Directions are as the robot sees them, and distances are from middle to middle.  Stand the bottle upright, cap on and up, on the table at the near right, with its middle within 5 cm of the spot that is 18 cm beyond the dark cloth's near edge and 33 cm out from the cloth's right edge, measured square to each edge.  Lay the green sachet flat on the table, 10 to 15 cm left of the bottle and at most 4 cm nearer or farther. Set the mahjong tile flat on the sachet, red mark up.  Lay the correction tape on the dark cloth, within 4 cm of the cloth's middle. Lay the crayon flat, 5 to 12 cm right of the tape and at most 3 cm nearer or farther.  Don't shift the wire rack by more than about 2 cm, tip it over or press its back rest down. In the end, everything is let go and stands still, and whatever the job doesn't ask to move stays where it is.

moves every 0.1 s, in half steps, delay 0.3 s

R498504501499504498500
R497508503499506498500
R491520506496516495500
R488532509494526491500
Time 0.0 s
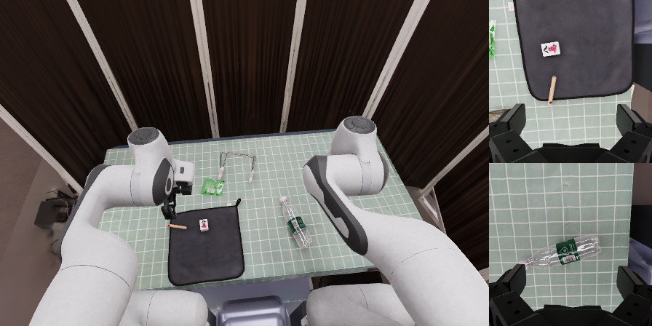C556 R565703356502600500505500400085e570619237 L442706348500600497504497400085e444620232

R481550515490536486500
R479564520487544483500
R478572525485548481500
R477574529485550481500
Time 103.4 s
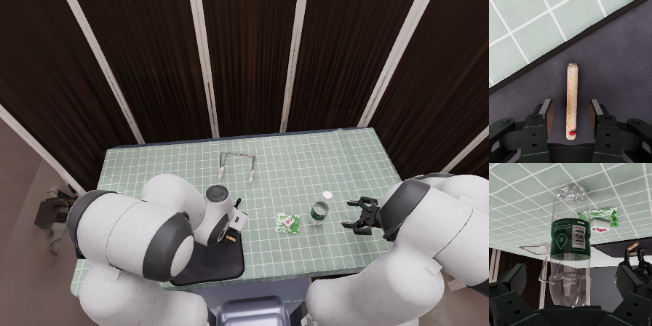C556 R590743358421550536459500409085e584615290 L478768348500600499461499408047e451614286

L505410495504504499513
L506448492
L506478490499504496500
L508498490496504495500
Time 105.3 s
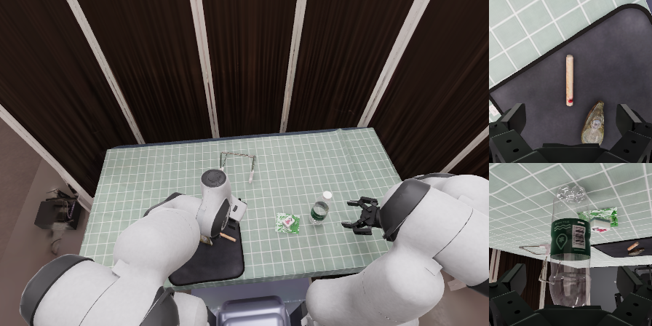C556 R590743358421550536459500409085e584615290 L477748348500600500459500409085e450612260

L502498506
L501498504
L501498504
hold
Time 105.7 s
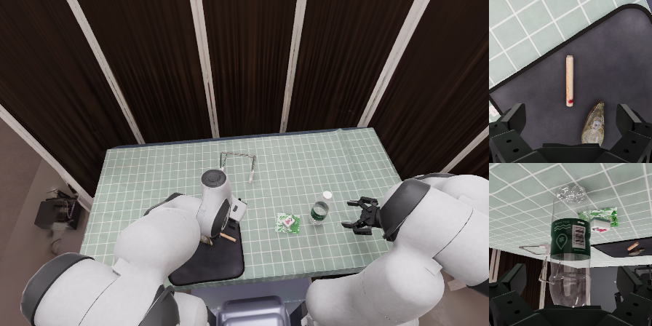C556 R590743358421550536459500409085e584615290 L478748348500600500459500409085e450612261

hold
hold
hold
hold
hold
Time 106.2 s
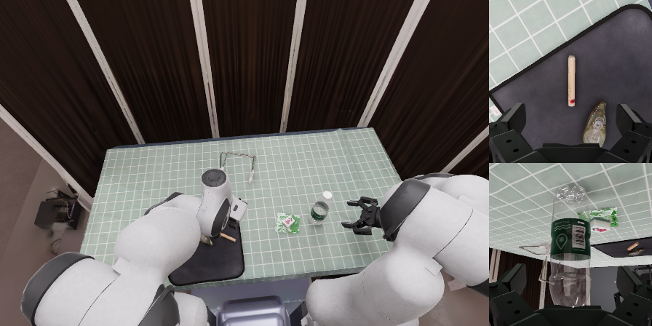C556 R590743358421550536459500409085e584615290 L478748348500600500459500409085e450612261

hold
hold
hold
hold
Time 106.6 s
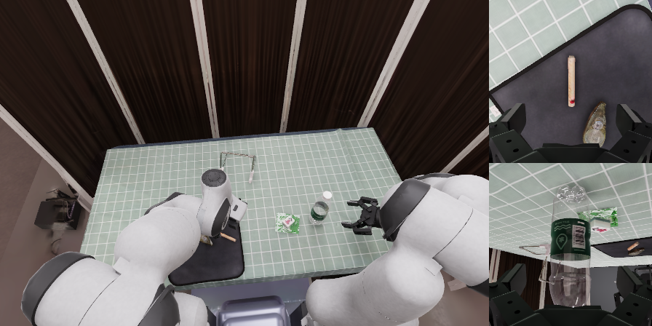C556 R590743358421550536459500409085e584615290 L478748348500600500459500409085e450612261

hold
hold
hold
hold
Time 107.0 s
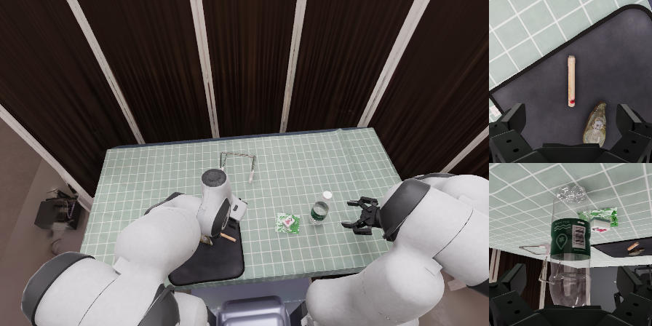C556 R590743358421550536459500409085e584615290 L478748348500600500459500409085e450612261

done
